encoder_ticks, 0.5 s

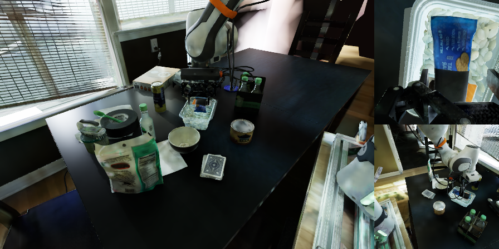R joints -4 26 -2 -120 2 146 51, 581 -66 88, 0 0 -100, 85 53 0, 77. Camera 192 502 480, 51 -63 -59, -79 -61 -4
2001,2348,2021,684,2065,3712,2633,77

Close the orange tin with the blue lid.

1972,2294,2012,699,2067,3643,2618,88
